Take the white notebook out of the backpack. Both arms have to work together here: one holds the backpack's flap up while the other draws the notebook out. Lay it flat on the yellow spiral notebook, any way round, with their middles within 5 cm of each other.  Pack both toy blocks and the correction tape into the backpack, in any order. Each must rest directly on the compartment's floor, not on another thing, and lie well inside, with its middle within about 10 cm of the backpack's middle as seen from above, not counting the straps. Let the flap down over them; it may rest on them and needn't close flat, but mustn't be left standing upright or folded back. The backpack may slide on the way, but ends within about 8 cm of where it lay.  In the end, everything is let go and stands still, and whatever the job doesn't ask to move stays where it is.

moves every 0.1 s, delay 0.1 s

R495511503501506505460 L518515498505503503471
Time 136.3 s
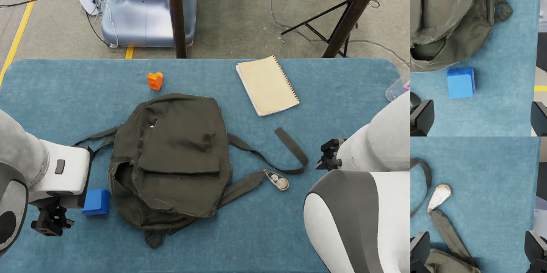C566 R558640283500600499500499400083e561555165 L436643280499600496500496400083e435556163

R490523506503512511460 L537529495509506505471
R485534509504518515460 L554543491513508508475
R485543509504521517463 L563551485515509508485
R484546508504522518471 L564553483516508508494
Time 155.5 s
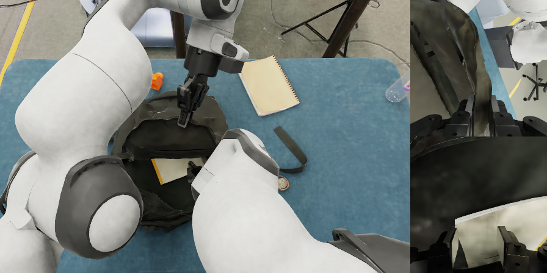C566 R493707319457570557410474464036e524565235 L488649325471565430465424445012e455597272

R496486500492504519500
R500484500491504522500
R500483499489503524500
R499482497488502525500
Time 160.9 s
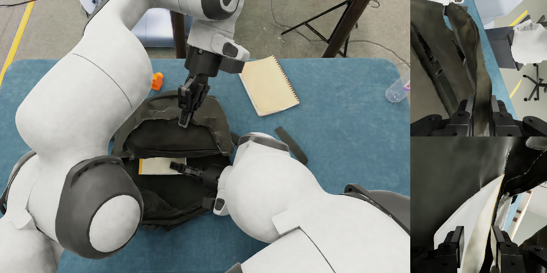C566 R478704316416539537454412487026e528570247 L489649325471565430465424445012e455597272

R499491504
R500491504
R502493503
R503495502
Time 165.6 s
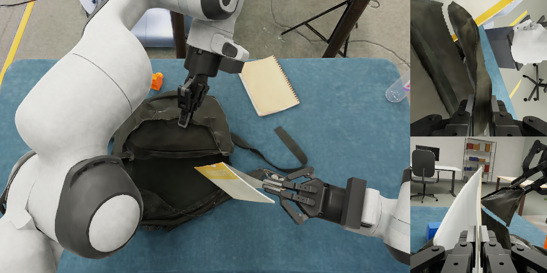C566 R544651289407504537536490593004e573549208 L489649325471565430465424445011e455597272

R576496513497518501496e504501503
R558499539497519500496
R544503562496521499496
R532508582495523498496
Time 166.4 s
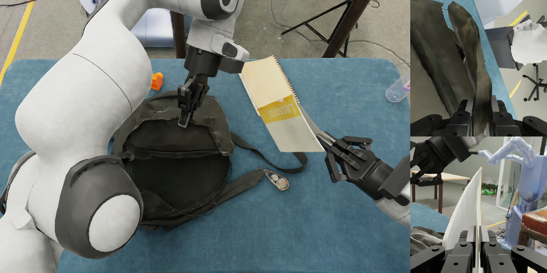C566 R565649318430504571571492570004e573549213 L489649325471565430465424445011e455597272

R506510510496501498496
R506508508497500499496
R505506508
R504505507
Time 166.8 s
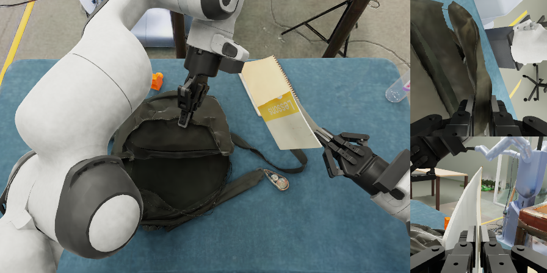C566 R566650319430506571571493570004e572550215 L489649325471565430465424445011e455597272

R502505505
R500504503
R498502501
R498500500
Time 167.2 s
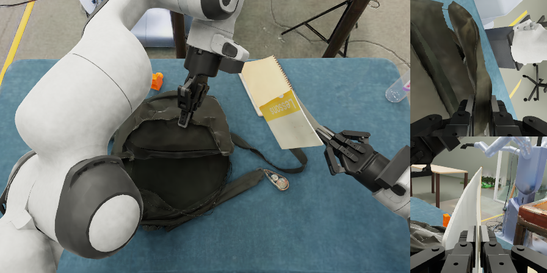C566 R567652321430507571571493570004e572550217 L489649325471565430465424445011e455597272

R498499500
hold
hold
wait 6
R500500528500503500496
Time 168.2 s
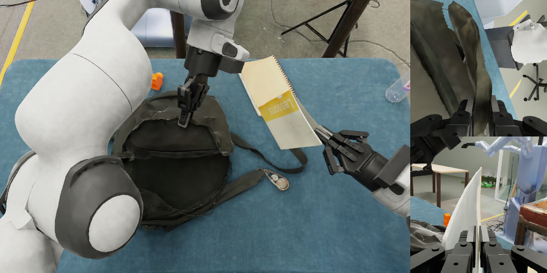C566 R566652321430507571571493571004e571550218 L489649325471565430465424445011e455597272

R500501556499507500496
R499505581497508500496
R497511594496507499496
R497515599495507499496
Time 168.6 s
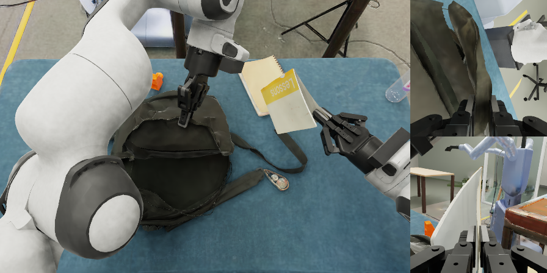C566 R565649342438506578578495562004e567553227 L489649325471565430465424445011e455597272

R501519600495508499496
R503519600495508499496
R505519601495508500496
R507517601495509500496
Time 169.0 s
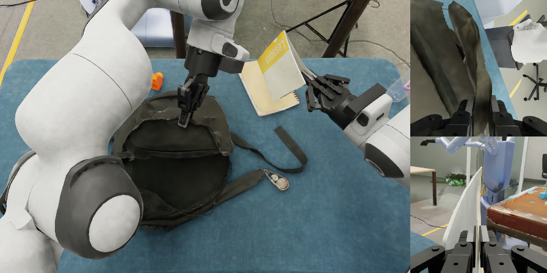C566 R562651366444510582582496557004e565558240 L489649325471565430465424445011e455597272

R512514603496510501496
R516515594497510502496
R516519582499508502496
R516528564499506502496
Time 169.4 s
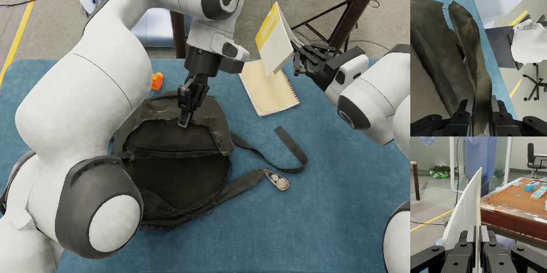C566 R561654394452513587587498549004e569569254 L489649325471565430465424445011e455597272

R514534550500504501496
R507532532502500497496e521536528
R500526520504496492496e520527519
R491517506507490485496
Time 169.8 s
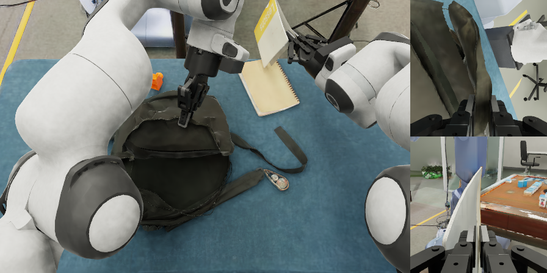C566 R560662402452513587588498548004e572576261 L489649325471565430465424445011e455597272

R484510495509486479496
R478505488511483476496
R474507482512481475496
R474511477513479475496e505498497
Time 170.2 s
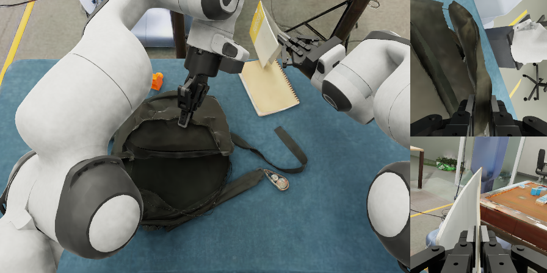C566 R554663401443515581578477559004e573578263 L489649325471565430465424445011e455597272

R476514472514479475496e505497496
R482517467515479476496
R487519463516479478496
R493521460516478479496
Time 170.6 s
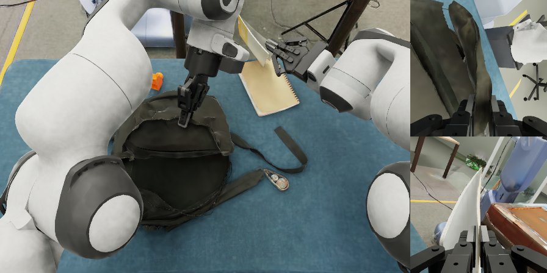C566 R545666395431518570557452567004e573578263 L489649325471565430465424445011e455597272

R497522459517478480496
R502523459517478480496
R504524461518478481496
R508525465518477483496
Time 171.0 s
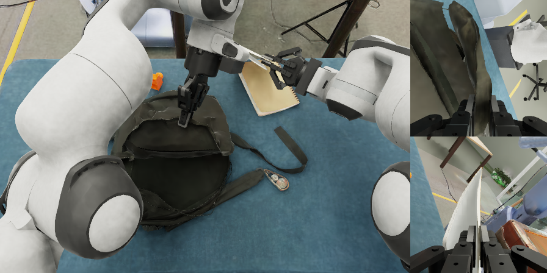C566 R544672385421521558531432567004e575579263 L489649325471565430465424445011e455597272

R512525468519476484496
R518526473520476485496
R523527479520476486496
R527528485521476487496
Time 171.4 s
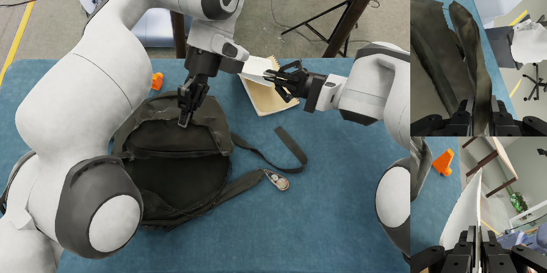C566 R547678376414525543505418557004e578581264 L489649325471565430465424445011e455597272

R530529488522476488496
R533532491523477489496
R534533493524477490496
R536535495525478490496
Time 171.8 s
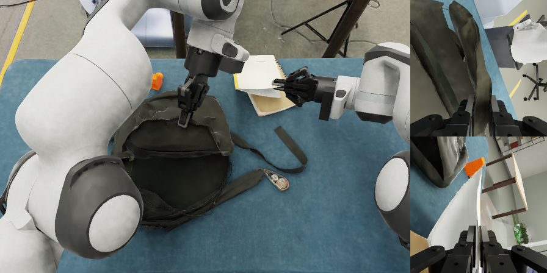C566 R556686373409528529482408534004e583591268 L489649325471565430465424445011e455597272

R537536497526478491496
R539537498526478491496
R539537498526478492496
R530528498519484494496
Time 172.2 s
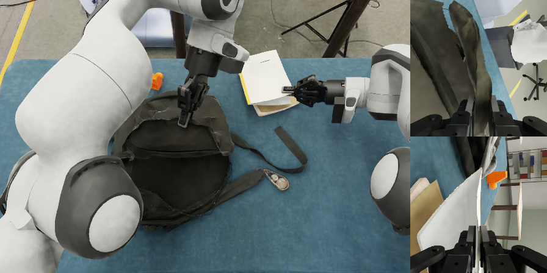C566 R564693373407530520471405509004e587600271 L489649325471565430465424445011e455597272

R520520499512489497496
R511512498506493499496
R506506497504494500496
R505504495502495500496
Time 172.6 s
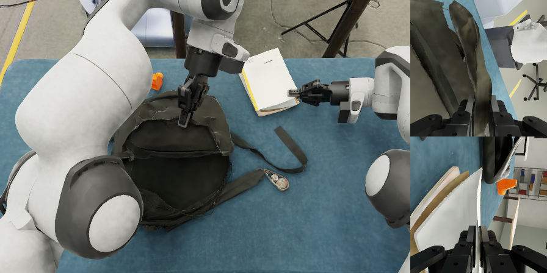C566 R568697374406531517469405499004e590608273 L489649325471565430465424445011e455597272

R505504494502496500496
R505504494501497500496
R505504495
R504503497
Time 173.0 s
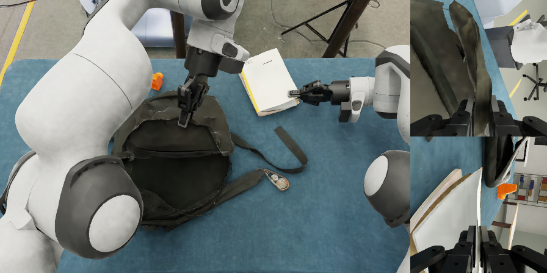C566 R569698373406530514469405497004e591609273 L489649325471565430465424445011e455597272

R502501499
hold
hold
hold
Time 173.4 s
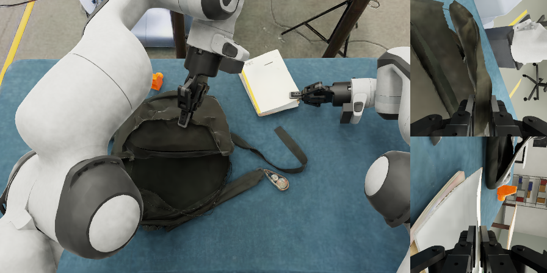C566 R570698372406530514469405496004e591610273 L489649325471565430465424445011e455597272

hold
R499500500500500500514
R499500500500500500514
R499500500500500500513
R499500500500500500505
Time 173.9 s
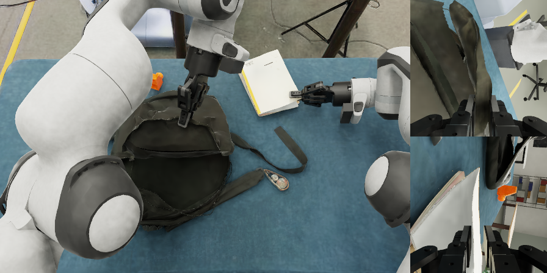C566 R570698372406530514469405496018e591610273 L489649325471565430465424445011e455597272

hold
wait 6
R510497498
R520494496
R529488492502502496500
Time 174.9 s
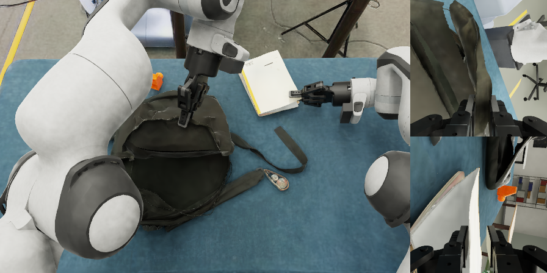C566 R570698372406530514469405496018e592609273 L489649325471565430465424445011e455597272

R534482487505504494500
R533470479512507486500
R529461471518511480500
R520457462521512475500
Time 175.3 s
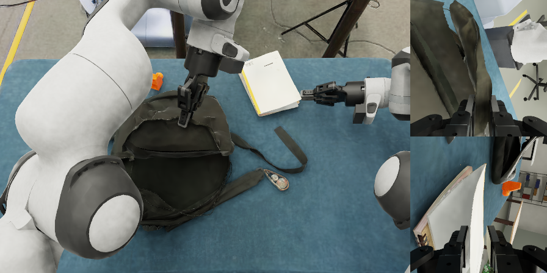C566 R581694371410538521459409488018e592601269 L489649325471565430465424445011e455597272

R511455452523512474500
R495468436523506474500
R482482424522501474500
R470499412522495474500
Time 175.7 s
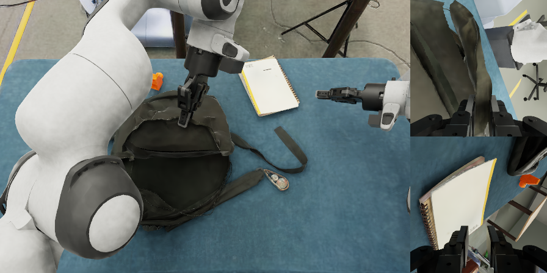C566 R585684361422551537438427469018e586578258 L489649325471565430465424445011e455597272

R463510406521491473500
R460514404521489473500
R459514404521487473500
R460512405522487473500
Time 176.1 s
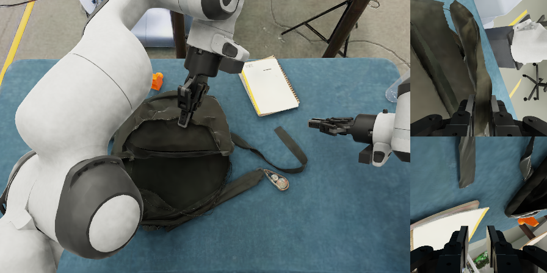C566 R575689337431560540429454447018e578563244 L489649325471565430465424445011e455597272

R461511407522486472500
R462511407522486472500
R462511408521486472500
R474505431515491480500
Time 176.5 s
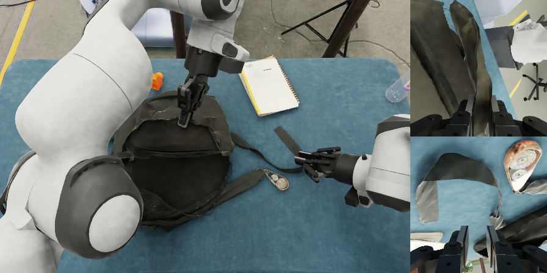C566 R563695310440566546433490427018e570554231 L489649325471565430465424445011e455597272

R486500455508495487500
R497495478504499493500
R503495491502501495500
R503497495501502497500
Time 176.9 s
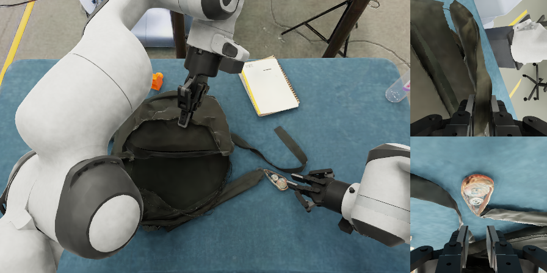C566 R561694303443567547436498424018e568551224 L489649325471565430465424445011e455597272

R502500494501502497500
R500501493
R499501494
R499500497
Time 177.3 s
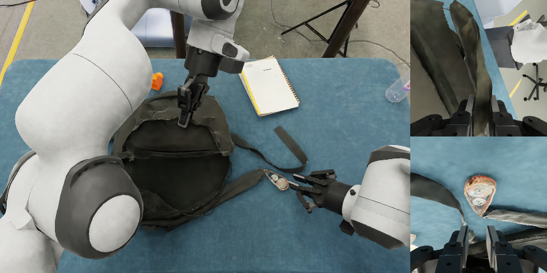C566 R562695302445568548434500425018e567551223 L489649325471565430465424445011e455597272

hold
hold
hold
hold
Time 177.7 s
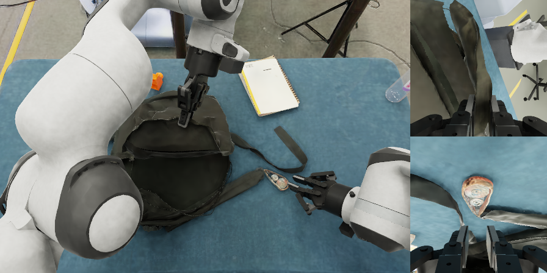C566 R561694301445568548434501425018e567551222 L489649325471565430465424445011e455597272

hold
hold
R498510503499500500536
R495520506499499500536
R495520505499499500533
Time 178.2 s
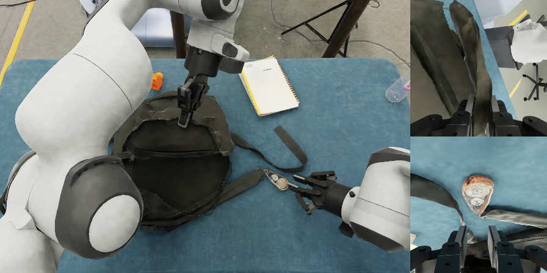C566 R561695302446568549434501425029e567551223 L489649325471565430465424445011e455597272

R495526507499499500525
R497528508499499500517
R498528510499499500509
R499523509
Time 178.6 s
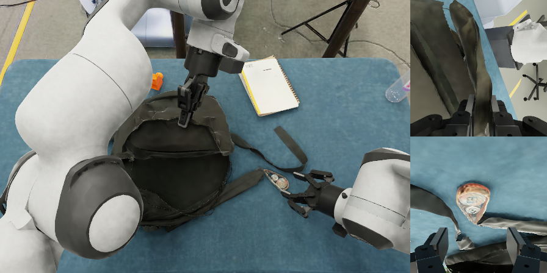C566 R559700302445568548434501425054e568553228 L489649325471565430465424445011e455597272

R499521509
R499519509
R499518509
R499517508
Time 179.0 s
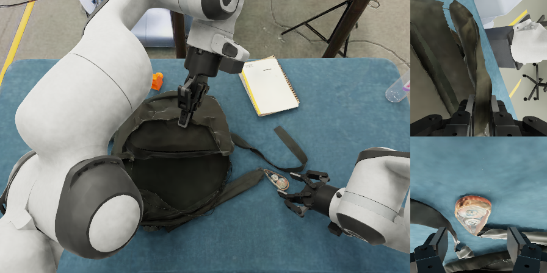C566 R558704303445569548434501425054e569555233 L489649325471565430465424445011e455597272

R499517508
R499517508
R499515507
R500513507
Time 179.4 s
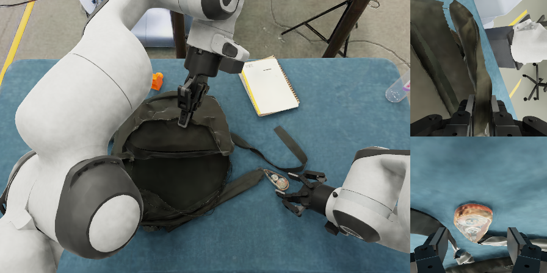C566 R557707303446569548434501424054e569556236 L489649325471565430465424445011e455597272

R500510506
R501508506
R501506506
R501506505
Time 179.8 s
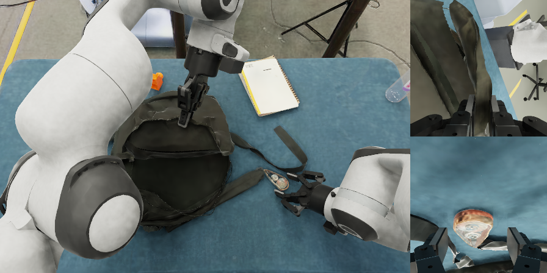C566 R557708304446569548435500424054e569557238 L489649325471565430465424445011e455597272

R501505505
R500504503
R500503502
hold
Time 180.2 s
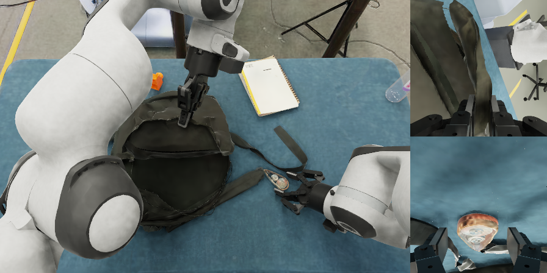C566 R558709305445569547435500424054e570558240 L489649325471565430465424445011e455597272

hold
R500497500
R500497500
R501497499
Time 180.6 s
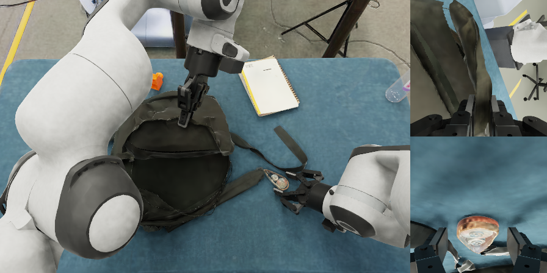C566 R557710305445569547435500424054e570559240 L489649325471565430465424445011e455597272

R501497499
R501498499
R501498499
R501498499
R501498499
R500498499
R500498499
R500498499
R500498499500499500460
R500498498500499500460
R499499498500499500460
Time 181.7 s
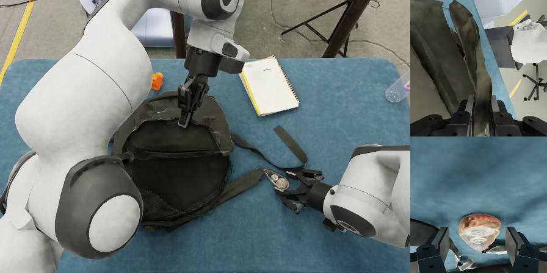C566 R557709306445569548435500424043e570558240 L489649325471565430465424445011e455597272

R499500498500499500460
R499500498500499500465
R500501498500499501465
R500500499500500501465
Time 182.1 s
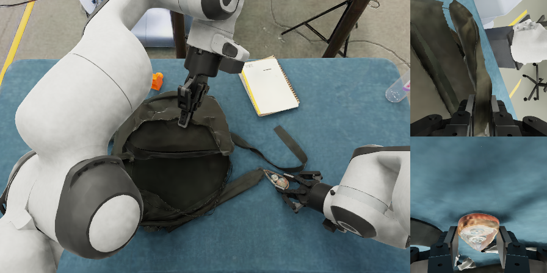C566 R557709305445568548435500424035e570558240 L489649325471565430465424445011e455597272

hold
hold
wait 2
R498477500
R497454499
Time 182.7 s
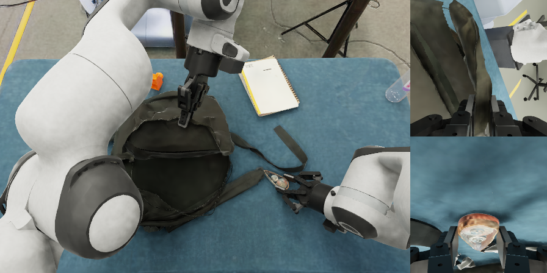C566 R557709305444568547436500424035e569557237 L489649325471565430465424445011e455597272

R483445500
R471444500500503499490
R448461498499504498490
R431480496498504498490
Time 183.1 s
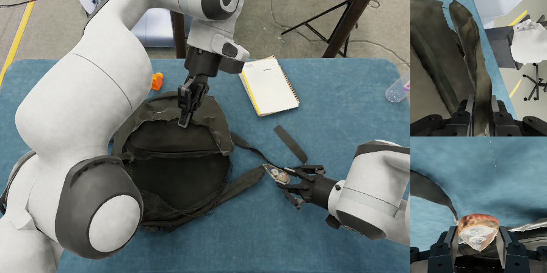C566 R552694306443566549435501424035e565552227 L489649325471565430465424445011e455597272

R421495496497505498490
R419505497496505498490
R424510501497505498490
R428512506498505497490
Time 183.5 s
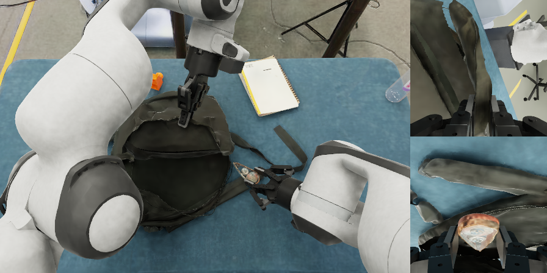C566 R527692304445566551432500426035e557550222 L489649325471565430465424445011e455597272

R437518518498505497490
R443525527497505497490
R450533536496506498490
R454540542495507498490
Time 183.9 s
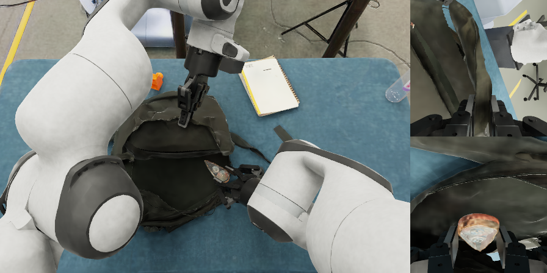C566 R509693308447565555429501429035e552553228 L489649325471565430465424445011e455597272

R460544540495506497490
R465545536495505497490
R474542529495503497490
R481538522495502497490e479529539
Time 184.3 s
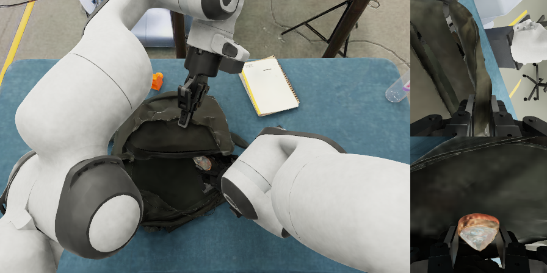C566 R498701319449565557426501432035e549559241 L489649325471565430465424445011e455597272

R488529514495502497490e482521526
R491520507496502497490
R491513502496502498490
R493509500496502498490
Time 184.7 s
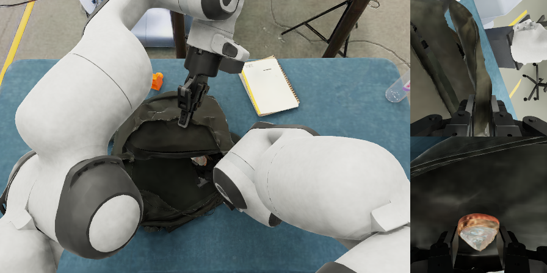C566 R496706322450566556426501432035e546564247 L489649325471565430465424445011e455597272

R494508499496502498490
R495508499496502499490
R494508499497501499490
R496507499
